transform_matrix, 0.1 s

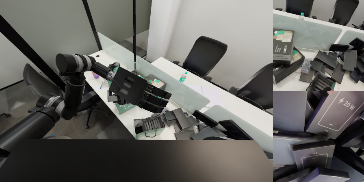R -27 -613 112, 59 9 -80, 41 -89 20, 96, tips -34 88 164, 15 190 212, 13 216 187, 13 235 156. L 362 -25 537, -54 -19 -82, -17 98 -11, 103, tips -30 -94 162, 21 -203 203, 17 -228 178, 16 -246 146. Base. Camera 113 1 947, 59 0 -81, 1 -100 0
right matrix: 0.697 0.408 0.590 -0.027 0.444 -0.892 0.092 -0.613 0.564 0.198 -0.802 0.112; gripper: 0.096; thumb: -0.034 0.088 0.164; index: 0.015 0.190 0.212; middle: 0.013 0.216 0.187; ring: 0.013 0.235 0.156
left matrix: -0.826 -0.173 -0.536 0.362 -0.084 0.979 -0.187 -0.025 0.557 -0.110 -0.823 0.537; gripper: 0.103; thumb: -0.030 -0.094 0.162; index: 0.021 -0.203 0.203; middle: 0.017 -0.228 0.178; ring: 0.016 -0.246 0.146
base: 0.000 0.000 0.000

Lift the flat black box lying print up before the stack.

right matrix: 0.700 0.401 0.591 -0.032 0.443 -0.893 0.081 -0.628 0.560 0.205 -0.803 0.103; thumb: -0.034 0.087 0.164; index: 0.014 0.190 0.211; ring: 0.012 0.234 0.156
left matrix: -0.825 -0.173 -0.538 0.361 -0.083 0.979 -0.187 -0.025 0.559 -0.110 -0.822 0.537; gripper: 0.102
